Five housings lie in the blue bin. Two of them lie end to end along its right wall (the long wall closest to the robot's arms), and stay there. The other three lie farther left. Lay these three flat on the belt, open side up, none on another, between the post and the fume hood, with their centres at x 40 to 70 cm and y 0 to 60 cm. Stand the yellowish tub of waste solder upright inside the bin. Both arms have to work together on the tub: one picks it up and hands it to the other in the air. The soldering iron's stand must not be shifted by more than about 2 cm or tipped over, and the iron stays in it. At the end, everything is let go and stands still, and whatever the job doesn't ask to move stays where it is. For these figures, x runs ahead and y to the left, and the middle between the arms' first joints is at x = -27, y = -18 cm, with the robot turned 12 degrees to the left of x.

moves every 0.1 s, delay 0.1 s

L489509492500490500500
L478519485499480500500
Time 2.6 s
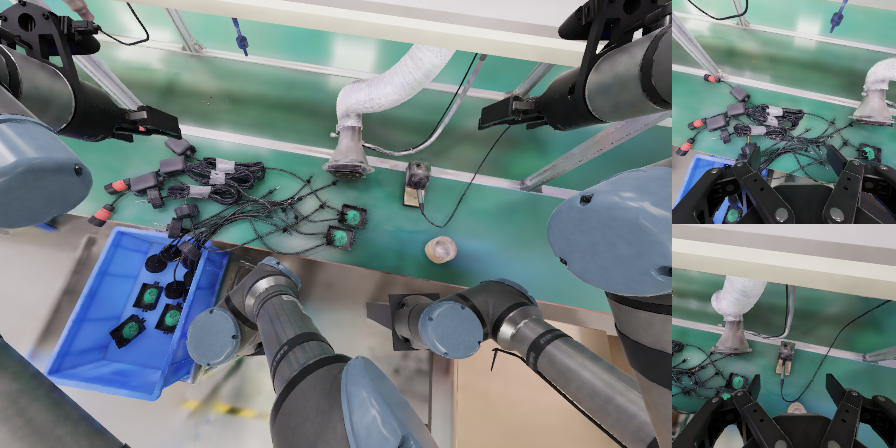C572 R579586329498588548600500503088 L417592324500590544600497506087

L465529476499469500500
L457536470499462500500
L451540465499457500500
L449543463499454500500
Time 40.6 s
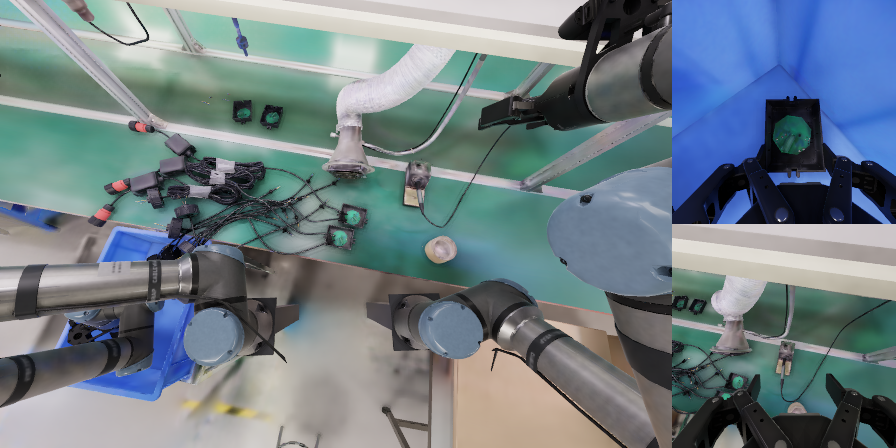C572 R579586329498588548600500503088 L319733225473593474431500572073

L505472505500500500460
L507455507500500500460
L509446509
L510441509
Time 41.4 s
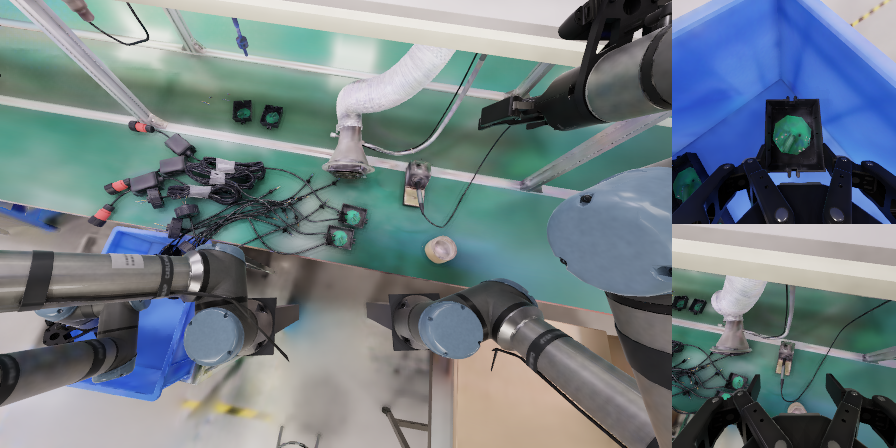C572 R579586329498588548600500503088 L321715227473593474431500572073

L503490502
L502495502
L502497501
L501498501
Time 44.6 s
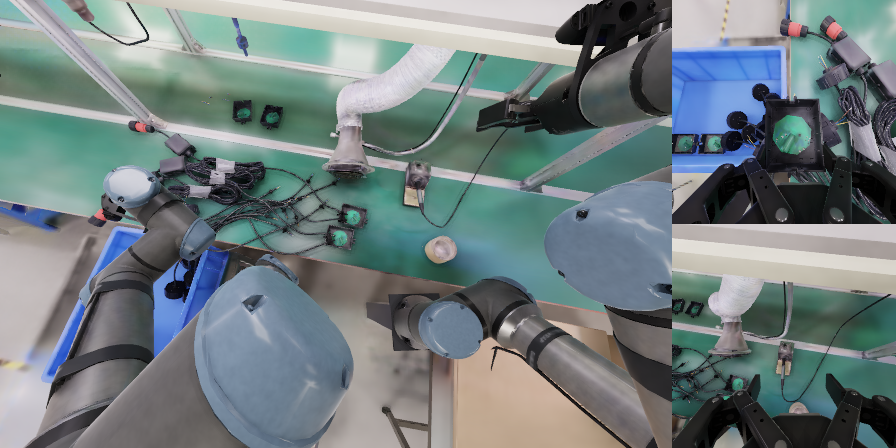C572 R579587328500588548600501499088 L381665302461592505514500599073

R494533480506531499500 L581502587500536500490
R494533481507531498500 L582503587500536500490
R494532481507531498500 L582504587500536500490
R494531482506530497500 L583504587500537500490
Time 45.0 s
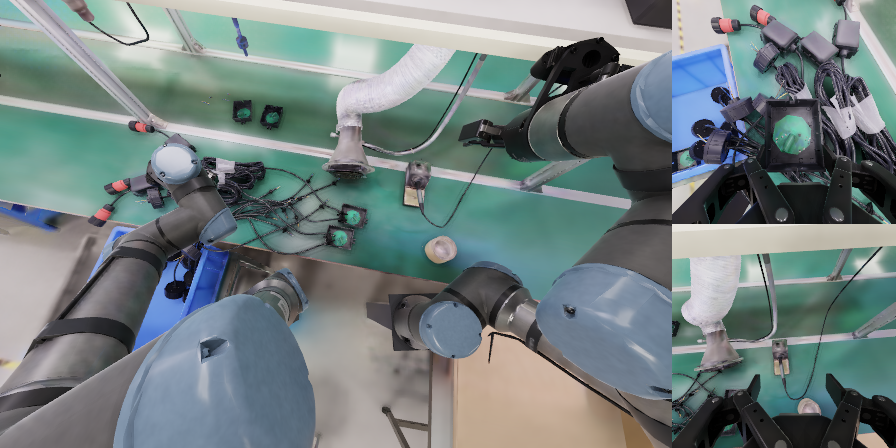C572 R577596323515585550596500471088 L402666325465592518546500589073

R494530481506530497500 L583504587501537500490
R494530481506530497500 L583504587501537500490
R494532480506532496500 L583505586501536500490
R494534478507534495500 L583505586501536501490
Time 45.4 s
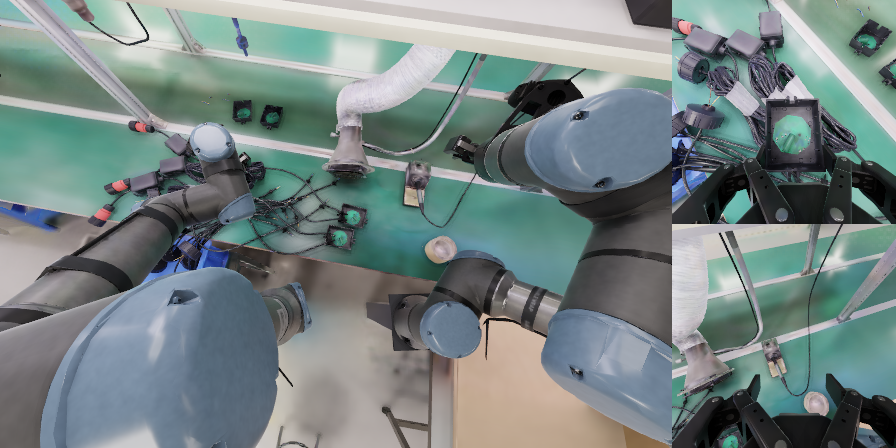C572 R576604318529583548585500448088 L421666346472592528571500571073

R493537476506537494500 L583505586501536501490
R492540474506539493500 L583505587500536501490
R492543472506542492500 L581507588500536500490
R491545470506543492500 L579509589500535500490
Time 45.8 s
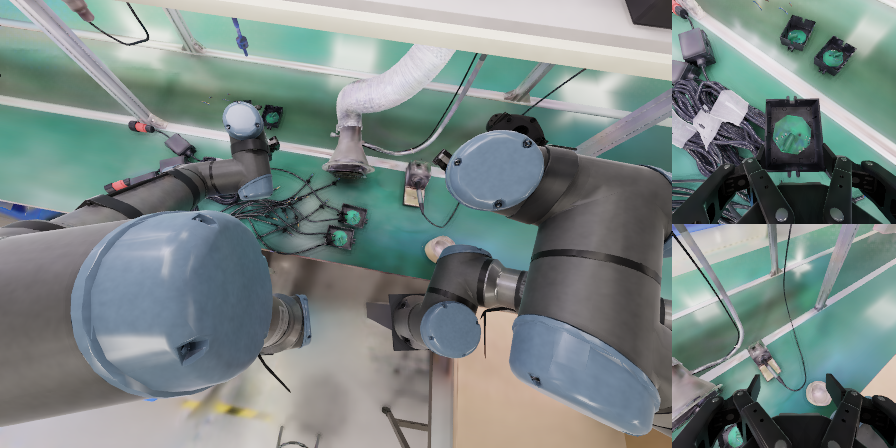C572 R574611313544580542569500428088 L438667364480592535587500550073

R491549468505544491500 L571516590499531500490
R491553467505544490500 L564522592499527500490
R492562466504544487500 L552529591498521500490
R493570465503543485500 L541535590498516499490
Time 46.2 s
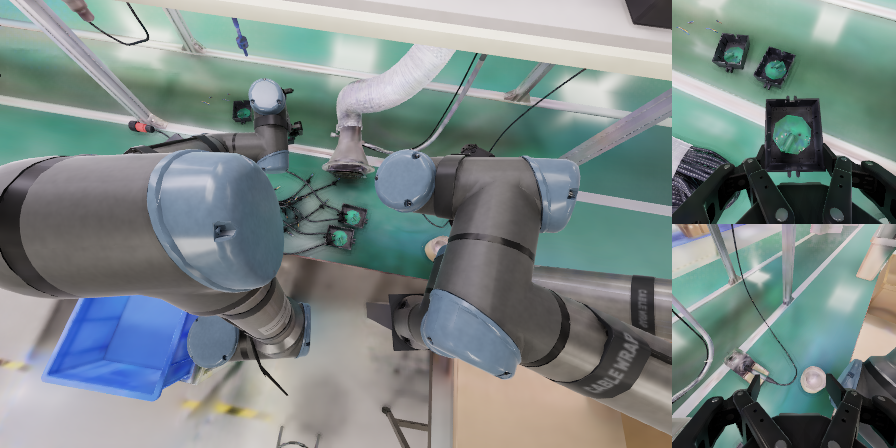C572 R571624305563574524535500406088 L457671389491592539598500522073

R495579466503538484500 L531540583498511499490
R497585467502533482500 L524543578498508499490
R501588472501523482500 L517545562498506500490
R504589476500514481500 L513546547498504500490
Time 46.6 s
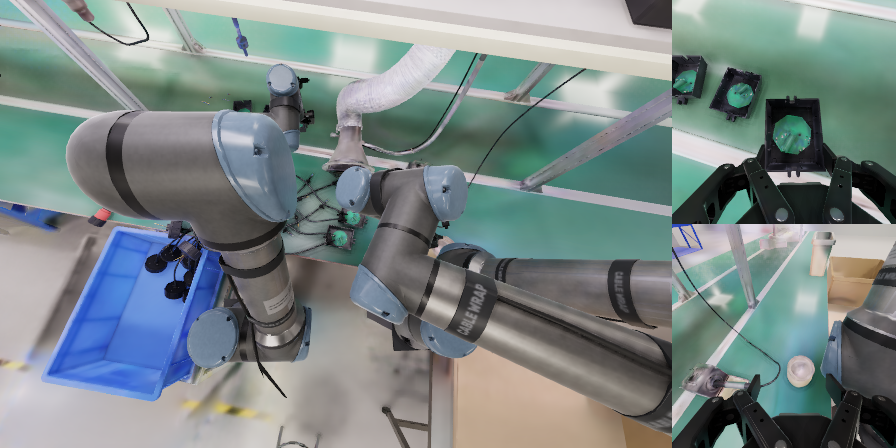C572 R570642298576565502504500400088 L466679409496592538599500511073

R506584481500507482500 L508538530
R507580484500502483500 L505530518
R507566488500499486500 L503521510
R507554490500498488500 L501514505
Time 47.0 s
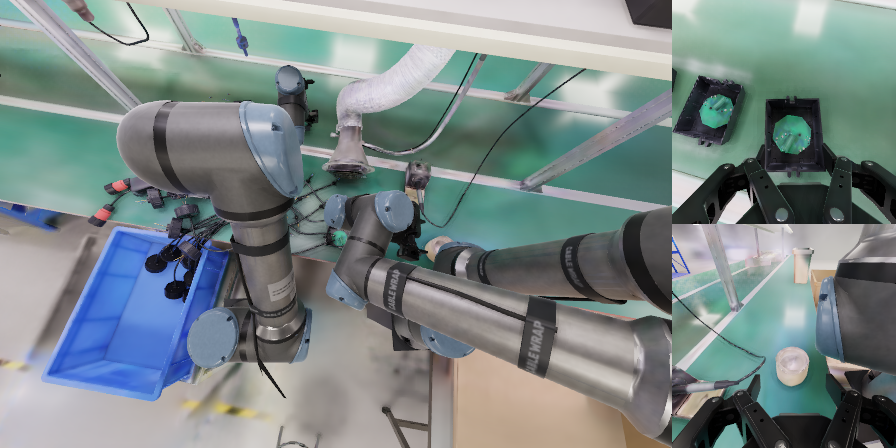C572 R570663293585553496495500400088 L468689418497593537600500509073

R505536493500499492500 L501509503500500500515
R504522496500499495500 L500506502501500500515
R502512498 L500504501500500500515
R501506499 L500503501500500500515
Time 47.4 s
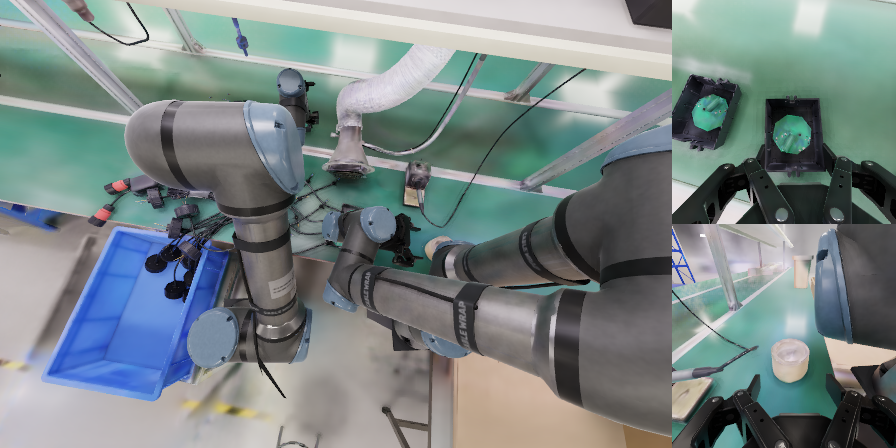C572 R571673291589546497496500400088 L468691419497593537600500508073

R501503499 L500503500500500500515
hold
hold
hold
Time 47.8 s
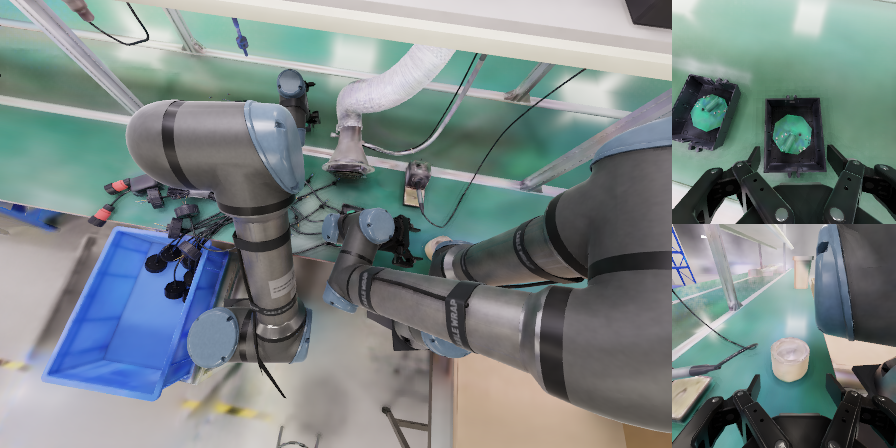C572 R572674291589545497496500400088 L468691419497593537600500508088

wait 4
R511507500500500501500 L499485496
R522515499500499502500 L498470492
R534523499 L495459477
R543529499500498503500 L492450463501500500500
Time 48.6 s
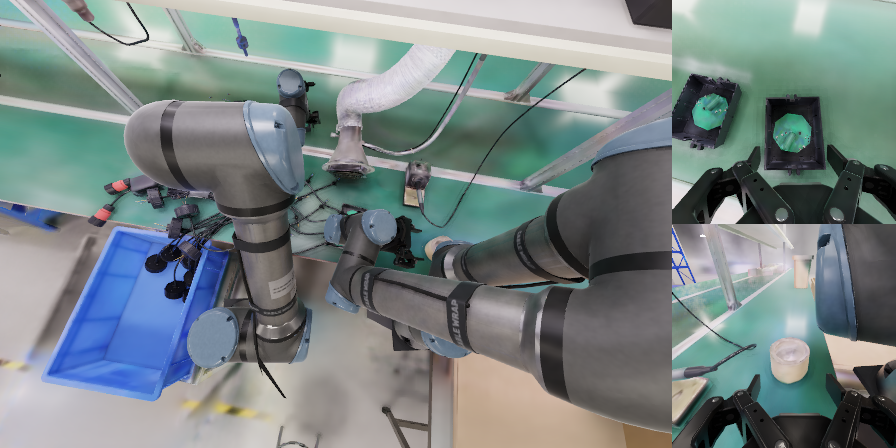C572 R574675291589546497496500400088 L468690418497593537600500508088

R544529499500499501500 L488451446
R543526499500499499500 L485452434502501500500
R539519499 L485453424501503500500
R536513499 L486453417501505500500
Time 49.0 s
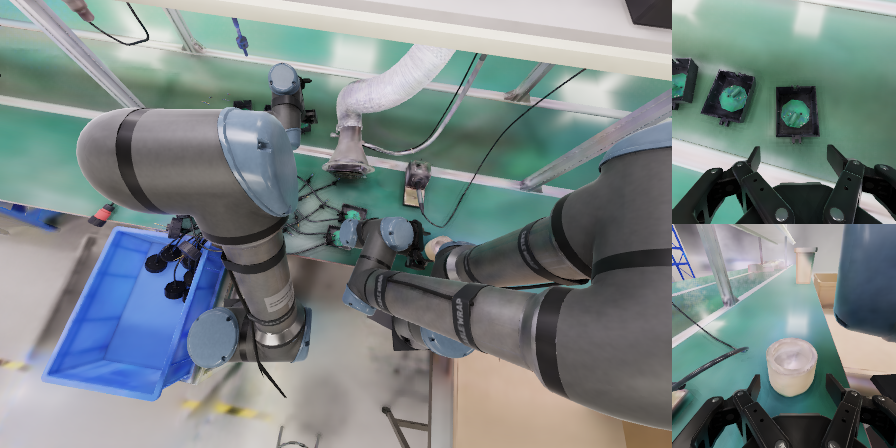C572 R584682290588547498497500400088 L466678406497593537600500508088

R531508499 L489453413498509500488
R528504499 L492452410495512500488
R521502500 L496453410492515500479
R515501500 L500453411490518500479
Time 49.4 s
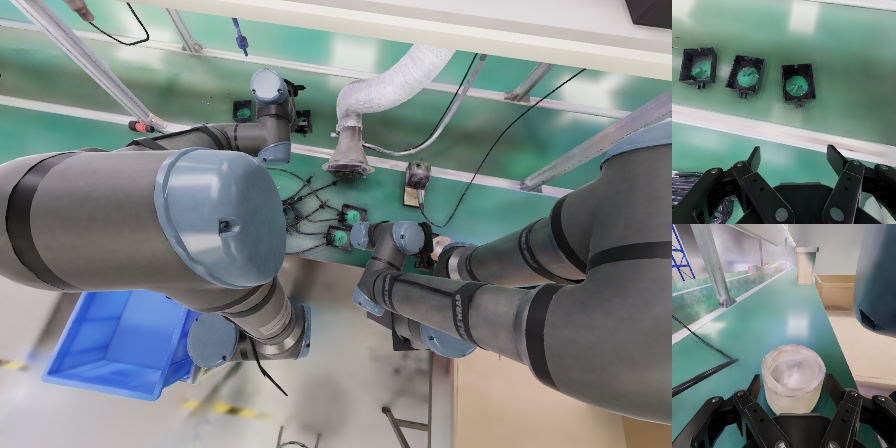C572 R592684290589546498498500400088 L464667386499593536600500502084

R509500500500500500460 L502454414489519500479
R505500500500500500460 L503455416489520501482
R503499500500500500460 L504457420489520502481
L504459423489520502483
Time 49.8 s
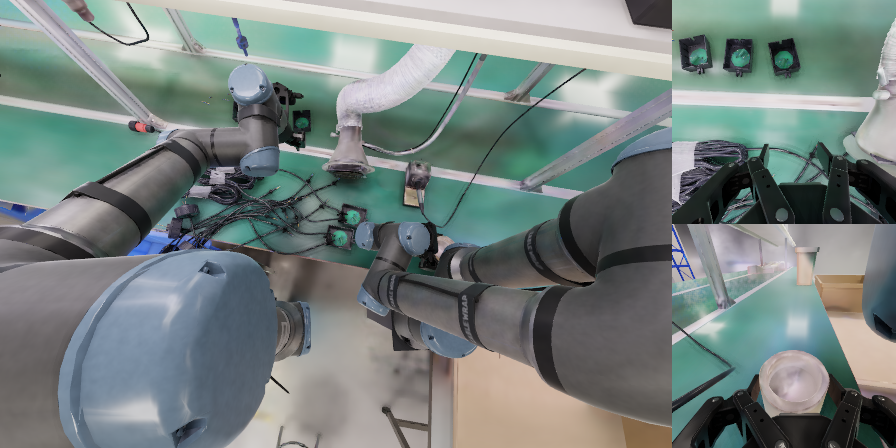C572 R594684290589546498498500400085 L464656365504596528599500486064

R493496501500500500460 L504462428490519502483
R485492501500500500460 L503464432490518502485
R475491501500500500460 L502469443492515502488
R467491501 L502474452493512502490
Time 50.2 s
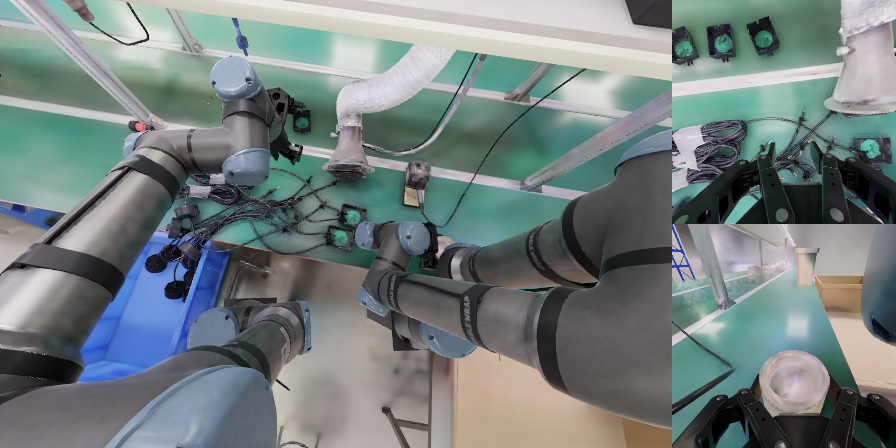C572 R594684290589545498498500400082 L465647348506598518596500470048

R460490501 L501482467495508502494
R454488501 L500488480497505501500
R452481501 L500492490499503501500
R452474501 L500494496
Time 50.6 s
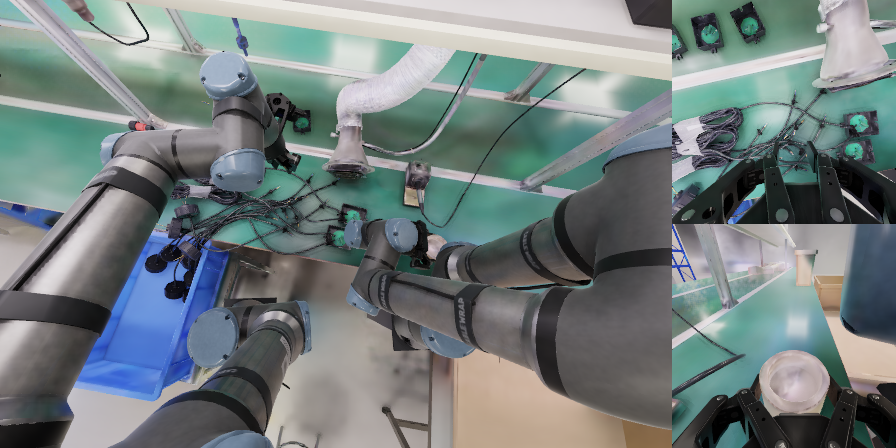C572 R585681290589546498498500400082 L465643339506599513593500463040

R459473501 L500496498
R466473501 L500497500
R477480501 L500497500
R486486501
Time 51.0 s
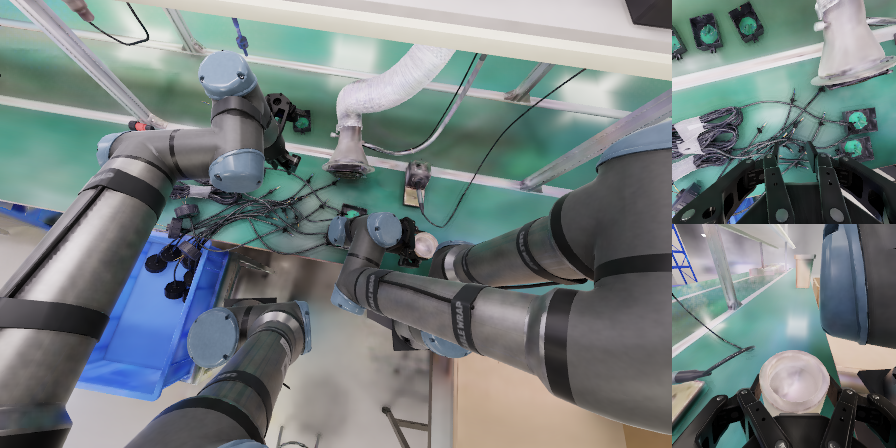C572 R575675290589545498498500400082 L465642338505599513593500462040

R492492500
R495496500
R497498500
R498499500
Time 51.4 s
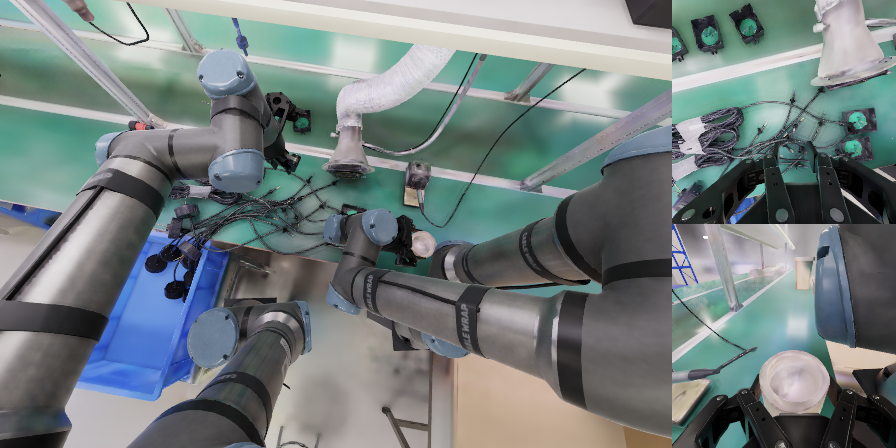C572 R573673291589545498498500400082 L465641338505599513592500462040

hold
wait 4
R488497510500493500490
R476494521500487500490
R457488537500477500490
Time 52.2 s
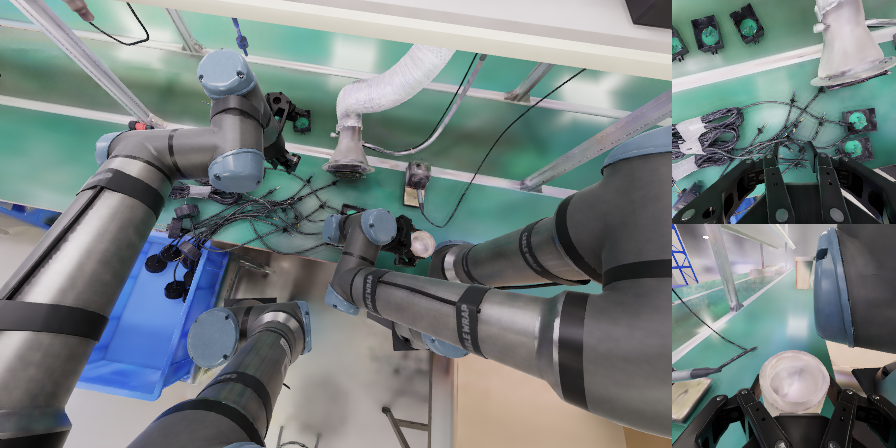C572 R572672291589546499499500400082 L465641338505599513592500462040

R443484550499469499490
R431481559499463499490
R423479564500458499490
R420480563500456499490
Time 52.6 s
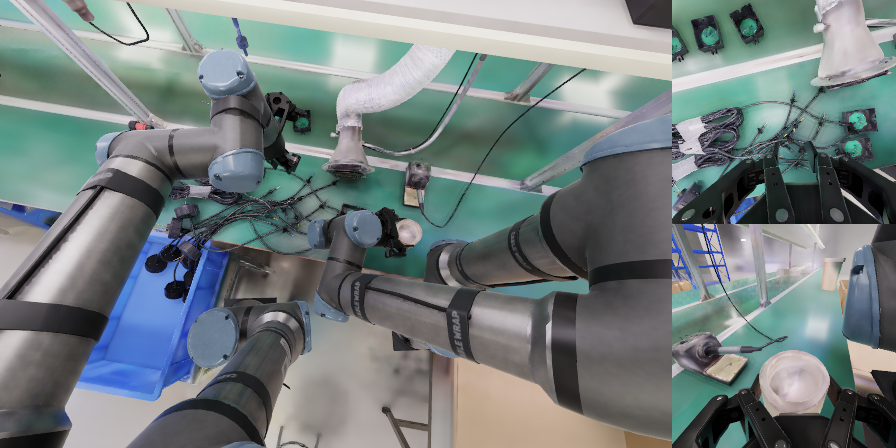C572 R560669302587546519521500402082 L465641338505599513592500462040

R419481559500454500490
R421484553500454500490
R423486547500454500490
R426488541500454500490
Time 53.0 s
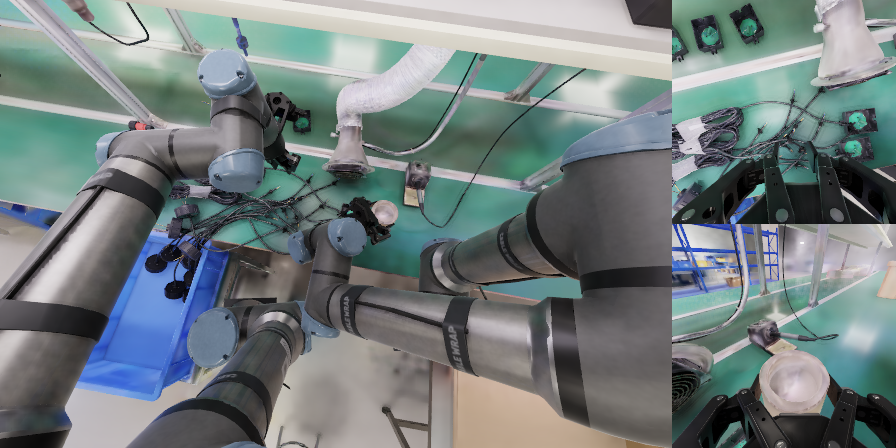C572 R541665316574546549556500417082 L465641338505599513592500462040

R429490536501454499490
R432492531501454499490
R433494528501454499490
R439495523501457500490
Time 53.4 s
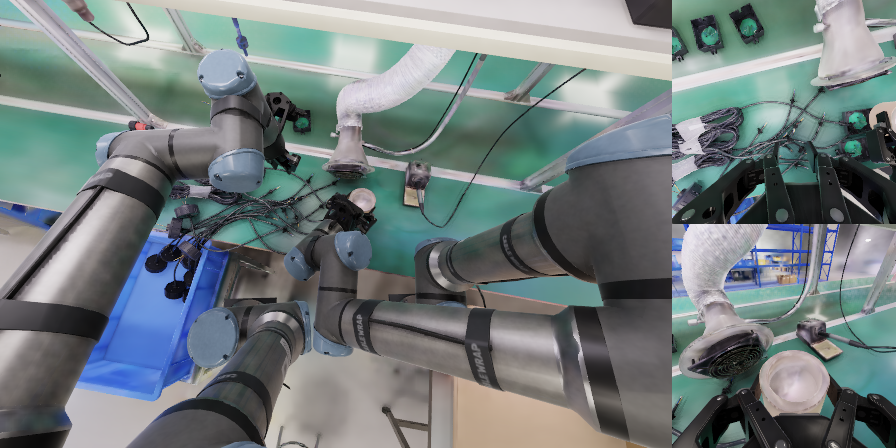C572 R525663325553546571580500440082 L465641338505599513592500462040

R445496520501459500490
R453496516501464500490
R459496513501468500490
R466496510501473499490
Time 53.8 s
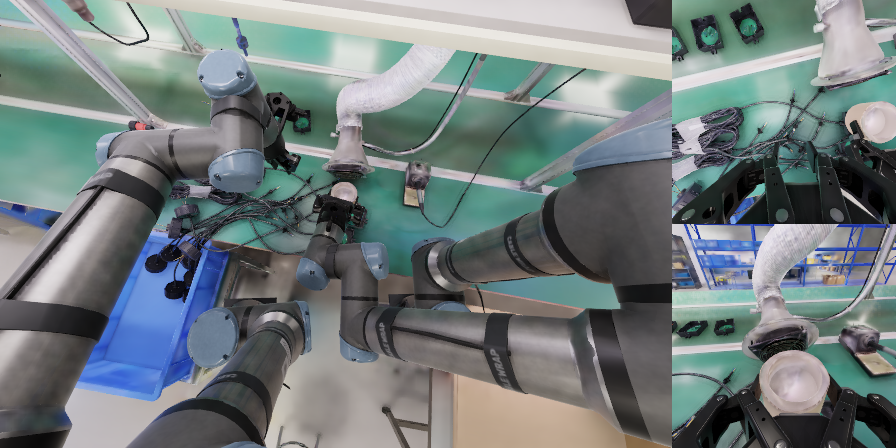C572 R509662330522547586597500475082 L465641338505599513592500462040

R470497508501475499490
R473498507501478499490
R475498507501479500490
R476499506501479500490
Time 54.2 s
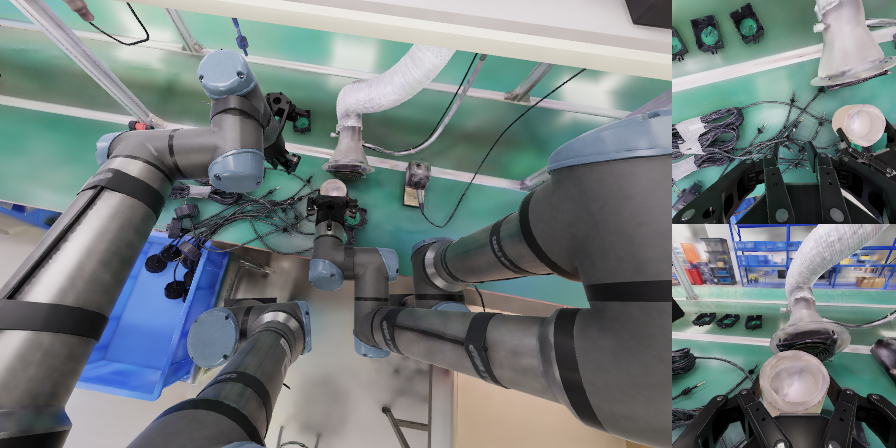C572 R500662332503546589600500497082 L465641338505599513592500462040

R476499506501479500490
R475500506501478500490
R473500507501477500490
R466500508501473500490
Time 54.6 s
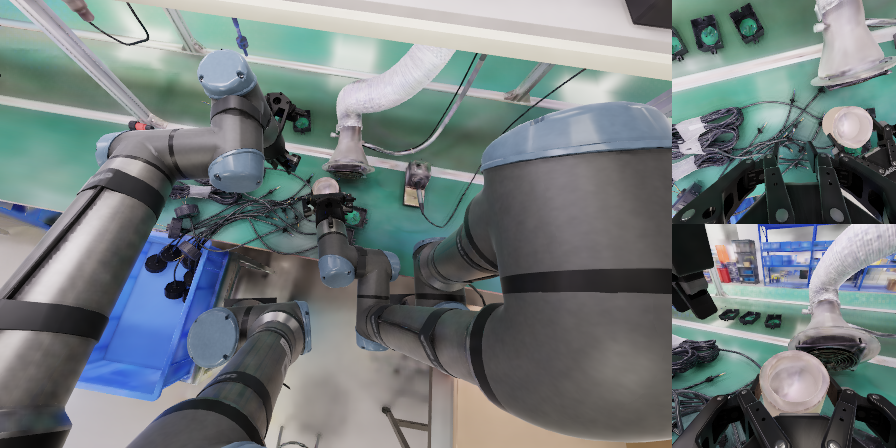C572 R494662334487546588599501515082 L465641338505599513592500462040

R460500509501469500490
R449499510501466500490
R442498511501463500490
R445498510502468500490
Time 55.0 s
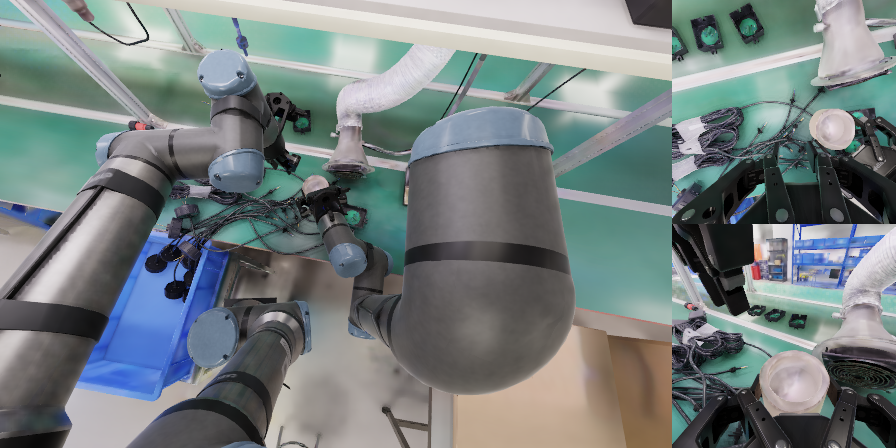C572 R484662336466547582593501538082 L465641338505599513592500462040

R452497509502473500490
R466497507502482500490
R479498504501489500490
R489499503501494500490
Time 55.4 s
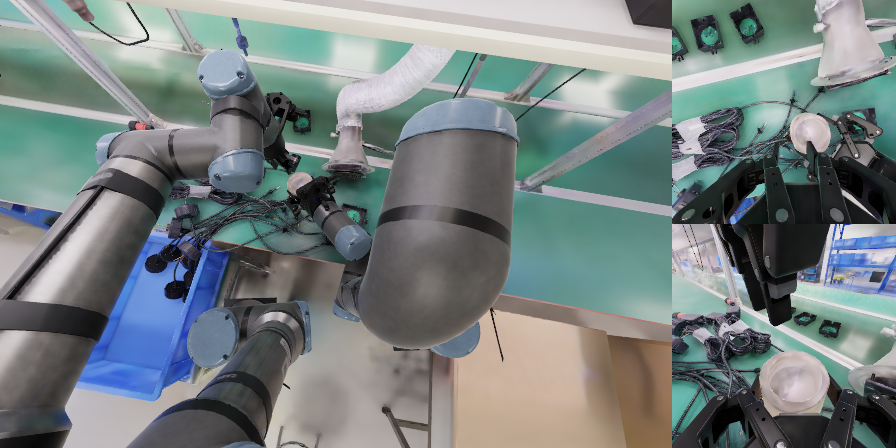C572 R472662338448546572581500558082 L465641338505599513592500462040

R495500501
hold
hold
hold
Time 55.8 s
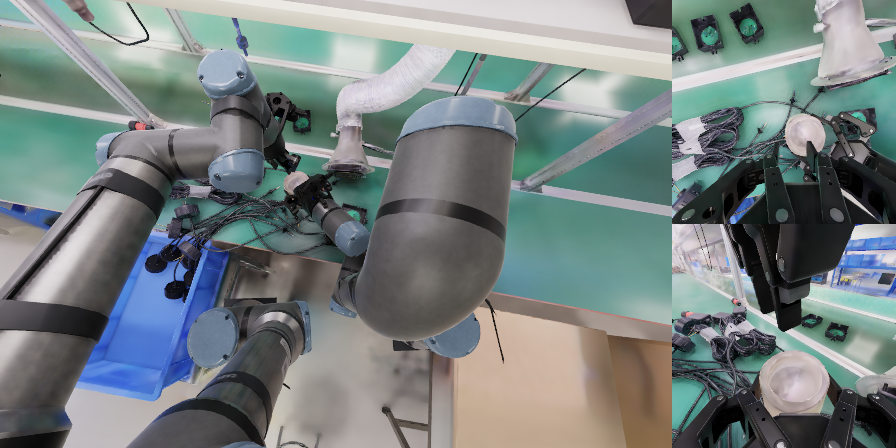C572 R470662338445546570579500561082 L465641338505599513592500462040

hold
hold
L499515502
L497529504
L496543505
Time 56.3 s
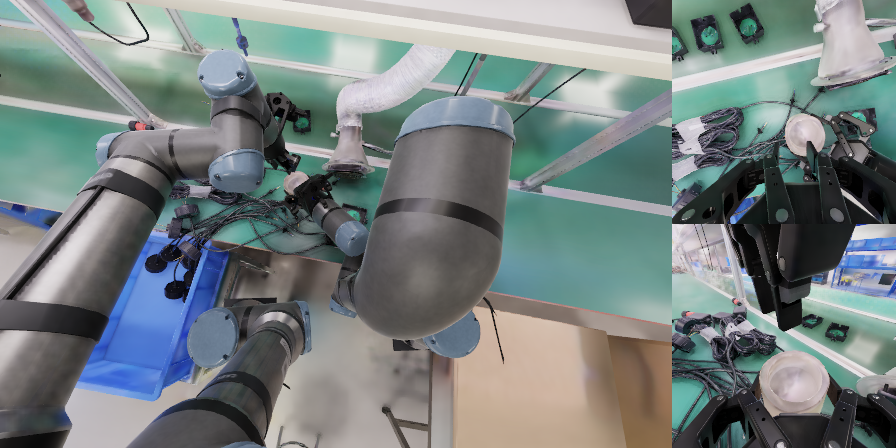C572 R470662338445546570579500562082 L465642338505599513592500462040

L496552505
L497550504
L498546502
L499534501
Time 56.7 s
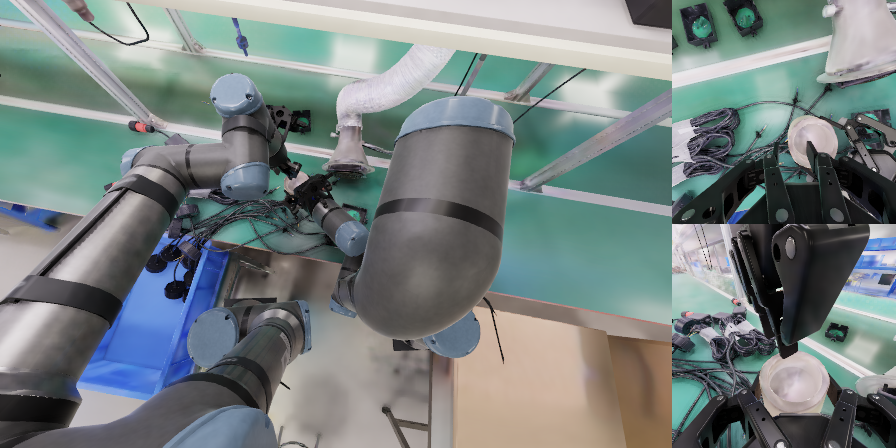C572 R470662338445546570579500561082 L465653339505599513592500462040

L499524500
L499514500499499500460
L499508500499499500460
L500504500500499500460
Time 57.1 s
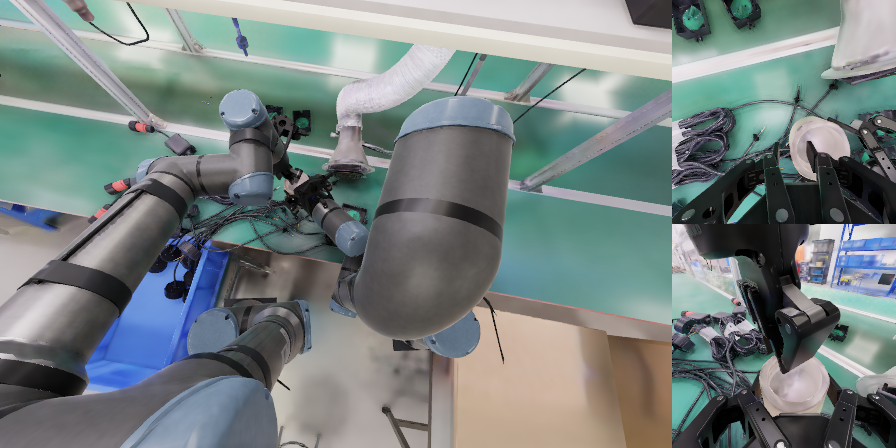C572 R470662338446546570579500561082 L464659339505599513592500462040

L500502500
L500501500500500500473
L499500500500500500488
L499500500500500500490
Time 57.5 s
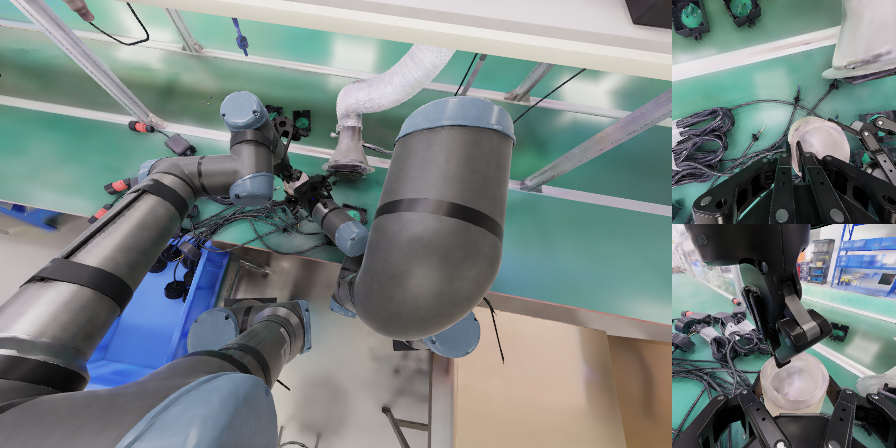C572 R470662338445546570579500561081 L465660339505599513593500462010

L499500500500500500490
R501499501500500500514 L499500500500500500490
R501499501500500500507
R501499500500500500507
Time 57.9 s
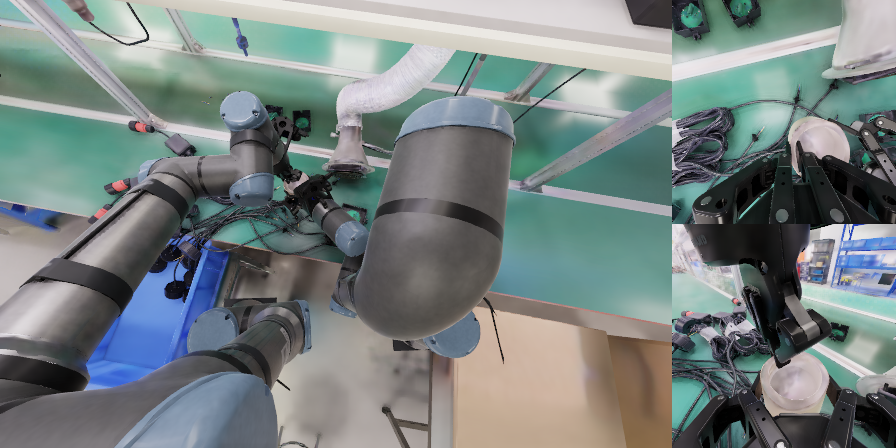C572 R470662338445546570579500561081 L465660339505599513593500462010

R501499500500500500507
R509492490500500500506
R517486479
R528479468 L489498507
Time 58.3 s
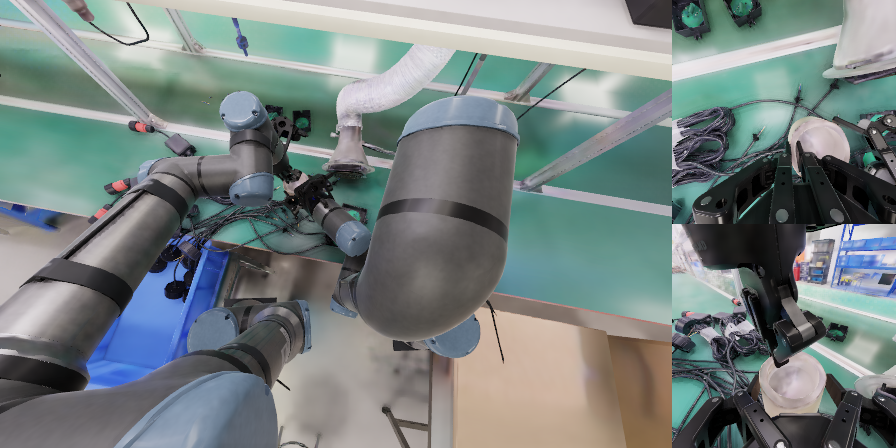C572 R471661337445546570579500561088 L464660339505599513593500462010

R538474461499499499500 L477496513
R547475464497496498500 L459494510500498500490
R553477469495494497500 L444493505500496500490
R555481476494493496500 L434494491500493500490
